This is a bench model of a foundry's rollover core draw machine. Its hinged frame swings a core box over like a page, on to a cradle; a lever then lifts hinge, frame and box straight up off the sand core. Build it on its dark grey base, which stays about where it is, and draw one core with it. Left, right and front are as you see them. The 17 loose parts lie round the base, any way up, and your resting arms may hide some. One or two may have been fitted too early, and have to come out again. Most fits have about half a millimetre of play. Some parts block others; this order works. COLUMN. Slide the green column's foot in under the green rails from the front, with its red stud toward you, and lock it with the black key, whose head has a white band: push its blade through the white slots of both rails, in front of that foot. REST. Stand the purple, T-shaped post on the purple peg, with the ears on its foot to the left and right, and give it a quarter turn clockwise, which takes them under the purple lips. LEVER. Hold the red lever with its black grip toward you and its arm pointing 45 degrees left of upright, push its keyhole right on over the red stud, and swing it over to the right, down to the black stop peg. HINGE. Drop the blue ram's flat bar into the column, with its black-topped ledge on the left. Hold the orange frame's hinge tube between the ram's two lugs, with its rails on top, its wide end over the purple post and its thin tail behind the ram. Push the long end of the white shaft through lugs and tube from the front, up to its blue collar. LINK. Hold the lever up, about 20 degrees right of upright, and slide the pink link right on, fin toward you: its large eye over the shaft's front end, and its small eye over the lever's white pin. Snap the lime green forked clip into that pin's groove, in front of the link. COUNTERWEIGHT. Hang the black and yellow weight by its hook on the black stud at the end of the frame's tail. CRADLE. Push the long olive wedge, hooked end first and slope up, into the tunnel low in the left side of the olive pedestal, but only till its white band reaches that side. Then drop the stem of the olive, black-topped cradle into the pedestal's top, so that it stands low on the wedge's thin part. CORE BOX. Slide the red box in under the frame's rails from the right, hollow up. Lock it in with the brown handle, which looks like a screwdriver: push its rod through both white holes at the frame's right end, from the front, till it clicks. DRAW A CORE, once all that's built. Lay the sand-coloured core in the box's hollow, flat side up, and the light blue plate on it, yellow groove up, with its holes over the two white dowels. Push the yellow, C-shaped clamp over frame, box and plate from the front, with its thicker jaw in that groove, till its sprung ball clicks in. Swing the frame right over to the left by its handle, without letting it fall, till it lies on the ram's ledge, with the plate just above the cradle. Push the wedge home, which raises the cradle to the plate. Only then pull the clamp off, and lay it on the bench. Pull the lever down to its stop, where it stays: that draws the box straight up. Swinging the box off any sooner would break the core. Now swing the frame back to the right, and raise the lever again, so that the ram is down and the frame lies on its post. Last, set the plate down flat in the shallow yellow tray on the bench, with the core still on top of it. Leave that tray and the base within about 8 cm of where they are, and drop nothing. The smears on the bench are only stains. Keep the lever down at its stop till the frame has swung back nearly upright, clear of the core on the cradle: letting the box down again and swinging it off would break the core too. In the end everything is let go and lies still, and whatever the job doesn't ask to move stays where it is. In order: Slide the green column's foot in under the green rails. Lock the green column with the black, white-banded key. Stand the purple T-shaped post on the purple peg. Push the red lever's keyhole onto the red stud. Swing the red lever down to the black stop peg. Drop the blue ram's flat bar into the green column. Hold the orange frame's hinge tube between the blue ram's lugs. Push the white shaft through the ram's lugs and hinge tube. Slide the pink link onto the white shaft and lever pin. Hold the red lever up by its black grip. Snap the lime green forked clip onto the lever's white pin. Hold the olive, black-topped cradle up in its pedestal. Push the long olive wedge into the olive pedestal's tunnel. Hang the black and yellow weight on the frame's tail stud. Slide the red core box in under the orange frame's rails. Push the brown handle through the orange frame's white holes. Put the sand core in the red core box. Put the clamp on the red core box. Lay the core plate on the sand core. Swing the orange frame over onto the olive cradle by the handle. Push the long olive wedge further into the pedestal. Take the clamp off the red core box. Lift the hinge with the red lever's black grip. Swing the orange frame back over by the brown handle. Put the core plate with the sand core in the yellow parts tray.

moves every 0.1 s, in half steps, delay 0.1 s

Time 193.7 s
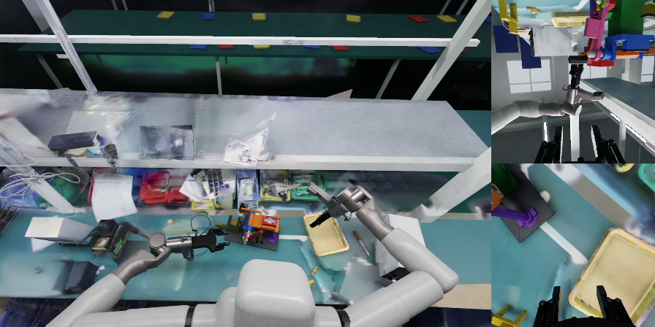C551 R588756367477597507578515560046e637681291 L483730339596520520479500598037e383690261

R626546501491526483500
R626550501491526483500
R622554499491524485500
R620558498491520487500e496498506
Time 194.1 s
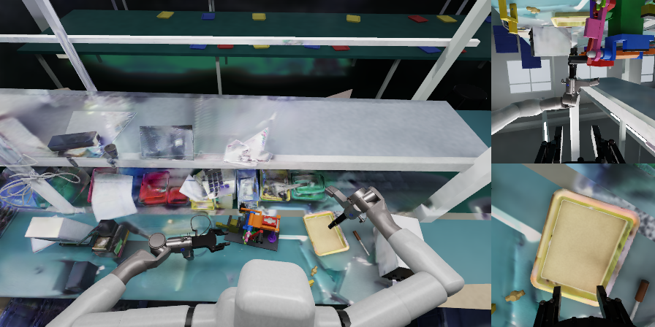C551 R614765368490599504589507544046e637680290 L483730339596520520479500598037e383690261

R618564496493518488500e495500510
R620562500495516488500
R612562498495514490500
R604564495495512490500
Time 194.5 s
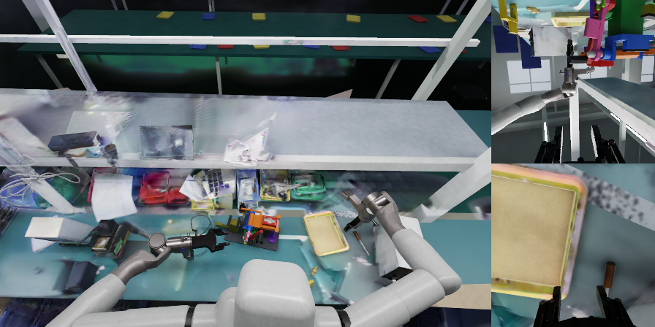C551 R637777368497600502594502534046e636681293 L483730339596520520479500598037e383690261

R576552495495508492500
R554538494496504496500
R524520498
R510508497
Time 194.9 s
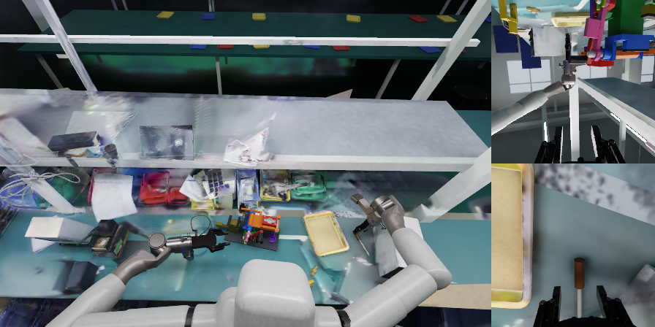C551 R649784368500600500595500530046e635684296 L483730339596520520479500598037e383690261

hold
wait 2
R502516494
R503532488500498500500
R503544486
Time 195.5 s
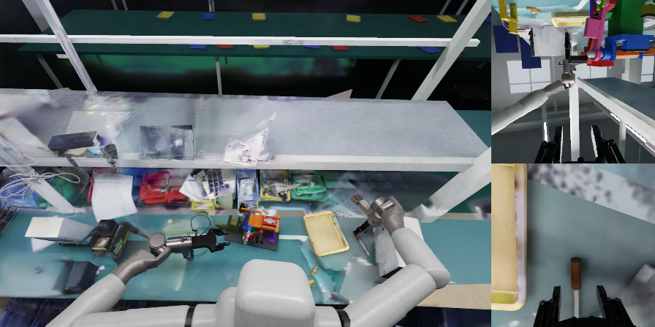C551 R649787367500600500595500531046e634685297 L483730339596520520479500598037e383690261

R503548486500498500500
R503544492
R498540496
R498522500500500500460e496520504
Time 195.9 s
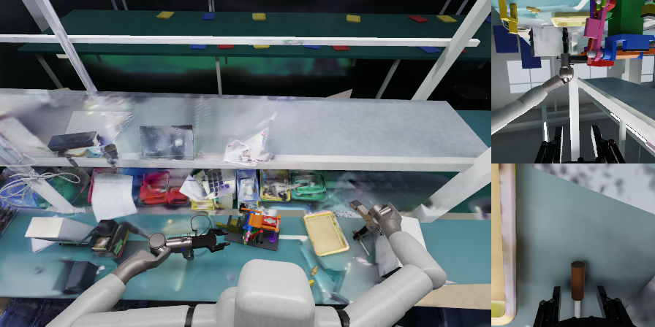C551 R650796365500600501595499532046e634688297 L483730339596520520479500598037e383690261

R498508500498500500460e500514498
R498500500500500502467
R502502498500500500484
R500500498500500500485
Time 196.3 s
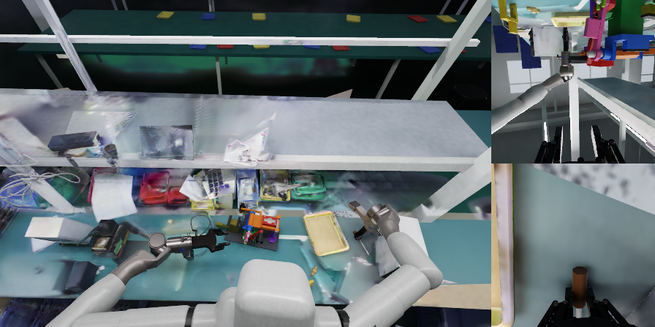C551 R649797366500600500595500532017e634690297 L483730339596520520479500598037e383690261

R500500500500500500485
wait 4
R500480500
R500460500
R507444508505494484490
R513440511510486467490
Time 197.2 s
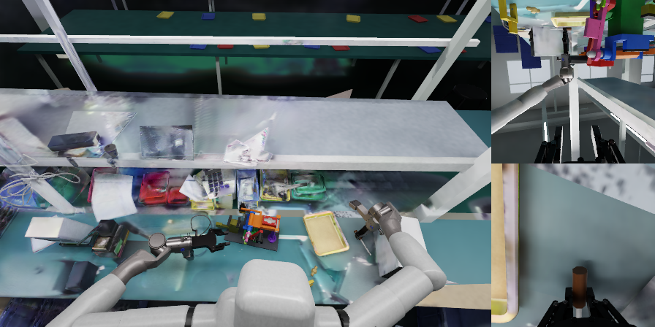C551 R651791365506600500594494533017e635688295 L483730339596520520479500598037e383690261

R507450518515478459490
R508462524517474453490
R502470526515470453490
R496470530513468453490
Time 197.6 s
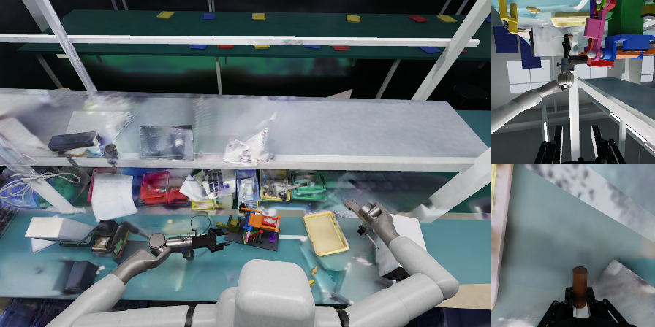C551 R654782370538591515579459547017e638686290 L483730339596520520479500598037e383690261

R494472530511468453490
R490476533511464453490
R483478539511460455490
R479482540509460457490
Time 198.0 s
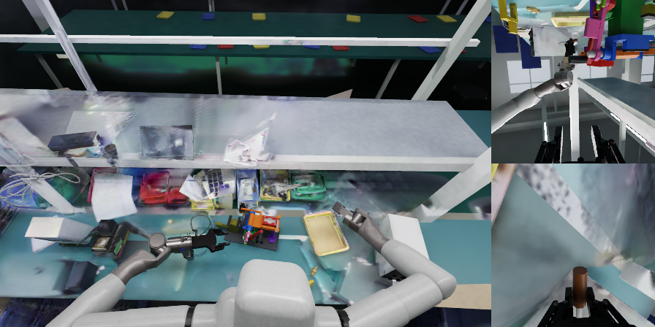C551 R654775378561571536546432557017e638687290 L483730339596520520479500598037e383690261

R473482544507458459490
R469484544507456461490
R459484547508452465490
R453486547506450468490
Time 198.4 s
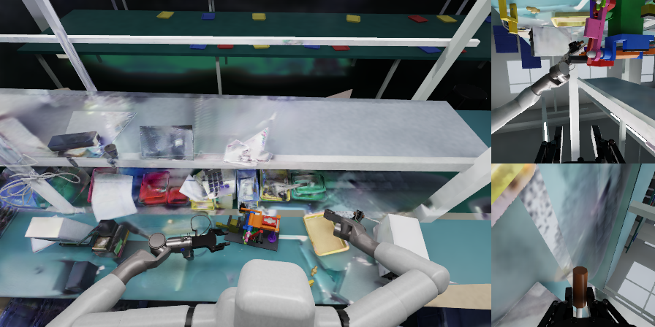C551 R648771388562549561505420560017e636688293 L483730339596520520479500598037e383690261

R443484548504448472490
R437484548504446476490e505504492
R431486545505442480490e512508477
R432494531501444486490
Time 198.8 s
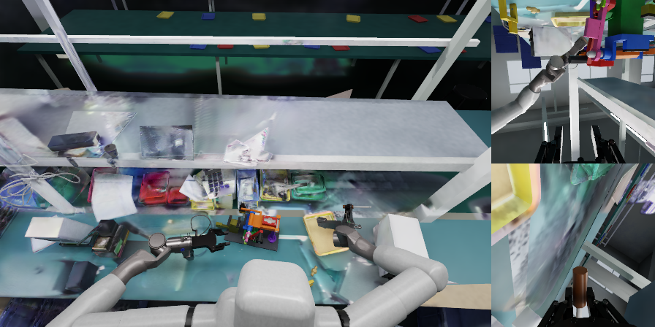C551 R634767399540536584466420550017e636687293 L483730339596520520479500598037e383690261

R425494523499444492490
R421486522502444496490
R412484510500444500490e517512459
R408488500498442504490e519520455
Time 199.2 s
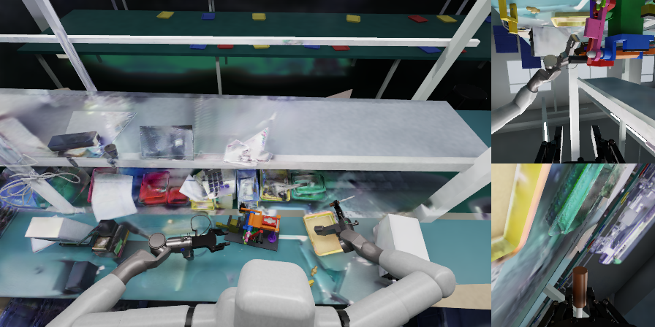C551 R614766403501536593445422530016e638686289 L483730339596520520479500598037e383690261

R409488484497446512490
R402490475495446516490
R395484461495448520490
R396486449495450520490e505520484
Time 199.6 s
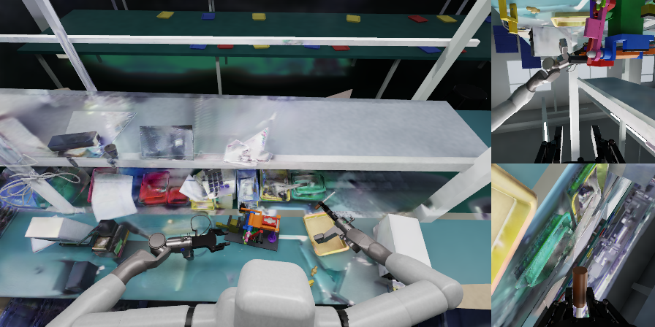C551 R592764397459536584447416510016e640688283 L483730339596520520479500598037e383690261

R397486435493454521490e507524479
R405488426494460524490
R402488417494460524490
R404488412492462523490
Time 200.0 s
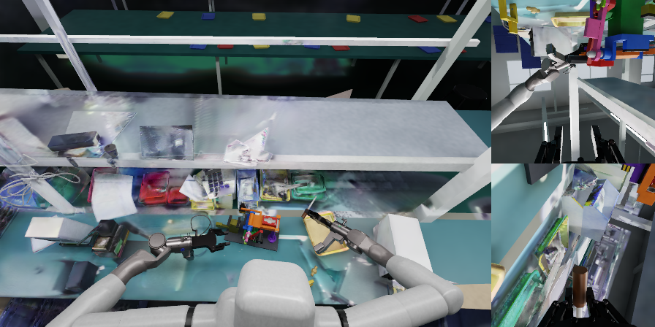C551 R571760382429530564460408498016e641691282 L483730339596520520479500598037e383690261

R405488408492466523490
R407488404494468523490
R411490398492470523490e500518494
R412488394492470523490e500520494
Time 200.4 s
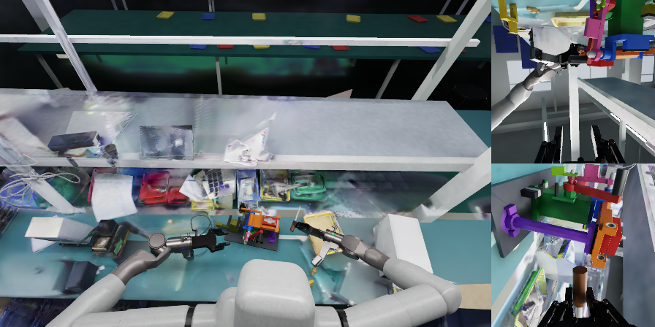C551 R553757363412520544476403495016e641692282 L483730339596520520479500598037e383690261

R418484393494474523490
R422486393491476521490
R427486397493478519490
R431486399493480519490
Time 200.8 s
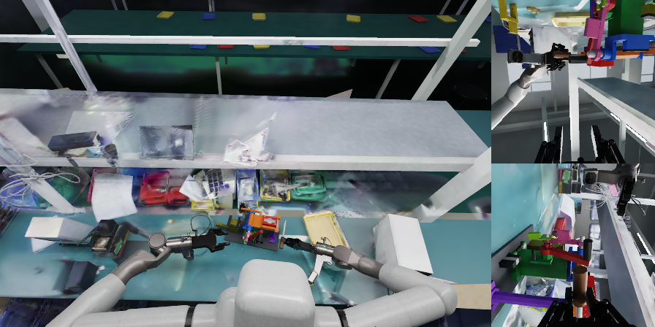C551 R537754342404508528491400496017e640695282 L483730339596520520479500598037e383690261

R448488421495484514490
R462492443495488510490
R478496471498494504490
R491498487e500508496
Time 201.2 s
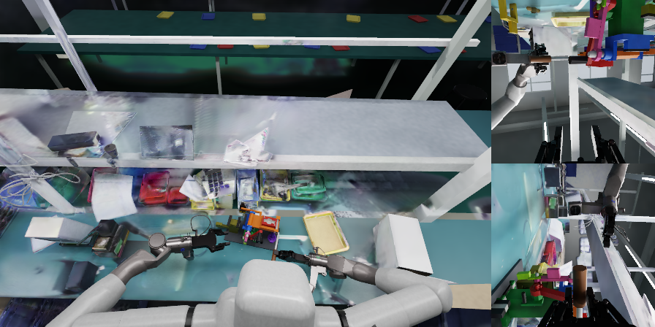C551 R529752330402501520499400499017e640696282 L483730339596520520479500598037e383690261

hold
hold
hold
hold
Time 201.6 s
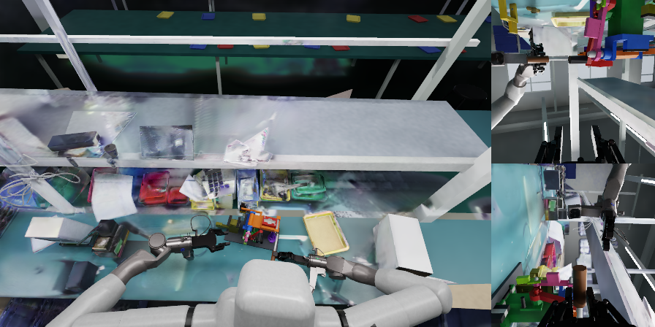C551 R529752330402501520498400499017e640697282 L483730339596520520479500598037e383690261

R494500494500496502490
R489500491500492502490
R492502495
hold
hold
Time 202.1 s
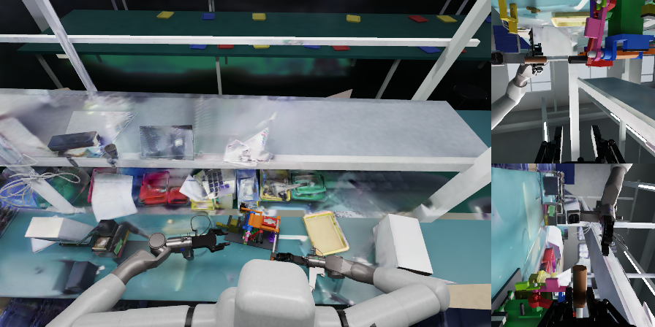C551 R528752329401500517499400499017e639697284 L483730339596520520479500598037e383690261

hold
R501500508
R503500516
R503498516
R503498514
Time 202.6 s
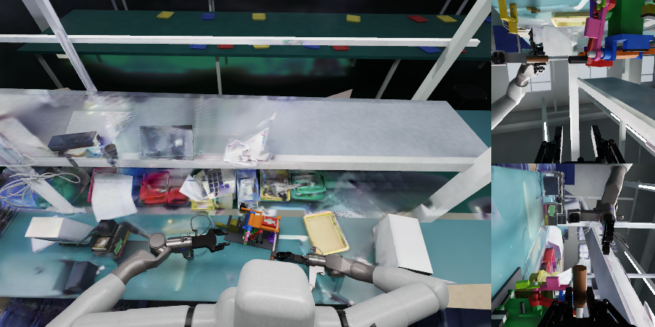C551 R528753330401501516499400499017e639697284 L483730339596520520479500598037e383690261

R501498512
R501498512
R503498514
R503498518
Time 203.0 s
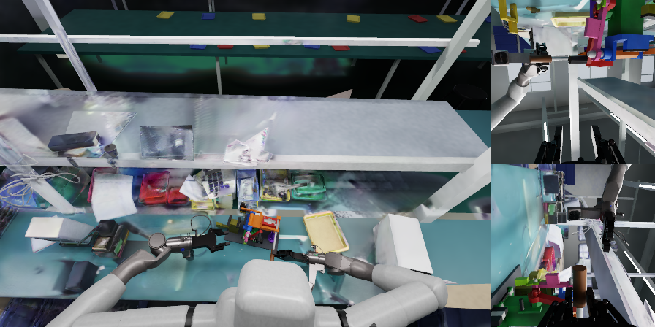C551 R529753332401501516499400499017e639698285 L483730339596520520479500598037e383690261

R503498512
R500498506
hold
hold
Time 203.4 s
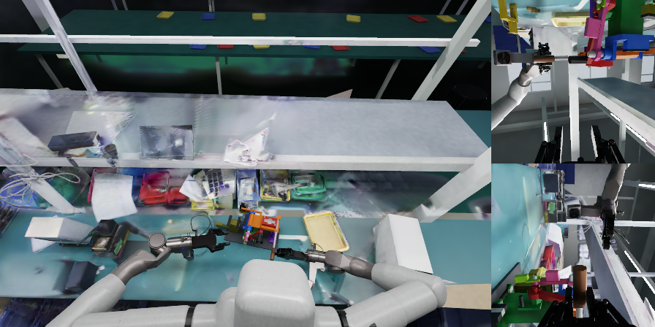C551 R529752334401501516499400499017e638698286 L483730339596520520479500598037e383690261

R501498508
R503498516
R503498520
R504498522
R503498514
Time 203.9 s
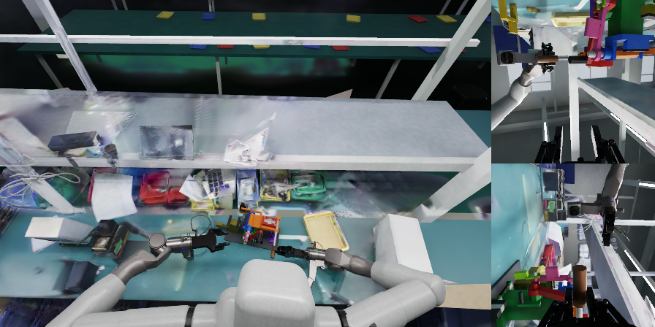C551 R530752337401501516499400499017e638698287 L483730339596520520479500598037e383690261

R500498506
hold
hold
R503498518
R508498535
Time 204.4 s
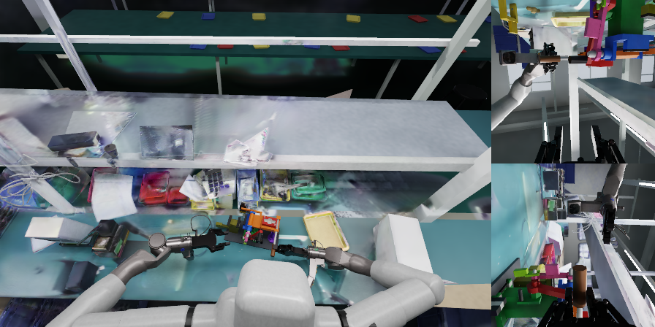C551 R530752338401501516499400499017e637698289 L483730339596520520479500598037e383690261

R509498543
R509500543
R506500530
R503500518
